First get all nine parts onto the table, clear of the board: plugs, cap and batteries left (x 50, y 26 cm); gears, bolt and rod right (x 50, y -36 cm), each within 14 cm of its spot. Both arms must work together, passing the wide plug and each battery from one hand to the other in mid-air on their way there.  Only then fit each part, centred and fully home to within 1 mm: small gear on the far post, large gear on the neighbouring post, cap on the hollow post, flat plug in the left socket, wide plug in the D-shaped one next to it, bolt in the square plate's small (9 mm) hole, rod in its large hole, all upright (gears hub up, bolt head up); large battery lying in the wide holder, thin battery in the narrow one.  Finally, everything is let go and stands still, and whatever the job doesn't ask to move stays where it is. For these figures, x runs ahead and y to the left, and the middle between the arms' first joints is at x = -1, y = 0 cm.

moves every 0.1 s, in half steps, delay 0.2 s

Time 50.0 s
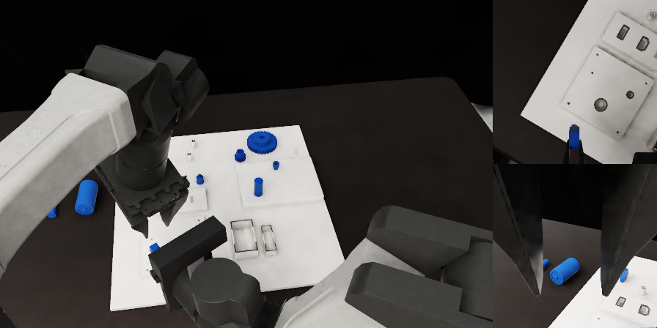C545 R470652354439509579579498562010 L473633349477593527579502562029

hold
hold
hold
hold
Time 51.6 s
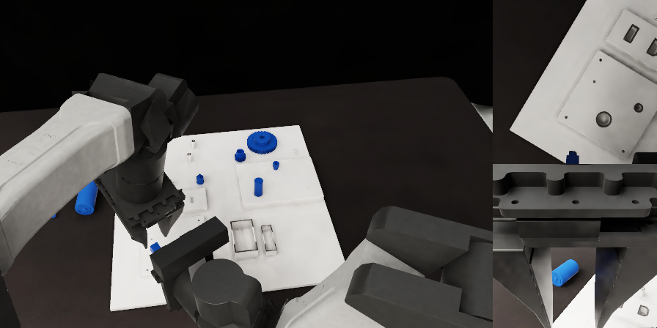C545 R470652354439508579579499561010 L471644353478594525578502562029

L491530515
L491532513
L490536510
L488534508
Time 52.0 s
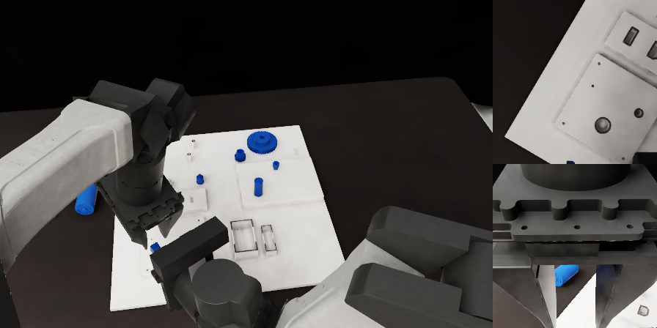C545 R470652354439508579579499561010 L471646354479594526579501562029

L488530510
L490526508
L490524508
L491524504
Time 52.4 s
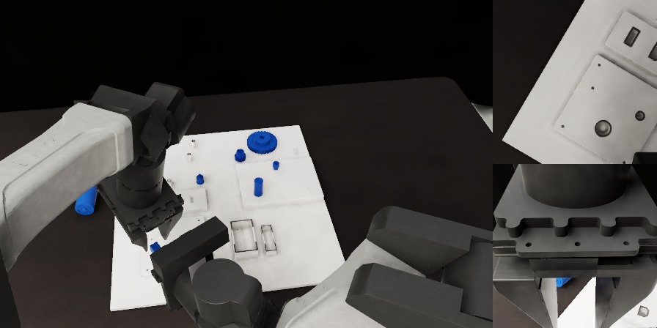C545 R470651354439508579579499561010 L470648354479594526579501562029

L491524504
L491524504
L489524504
L491520502
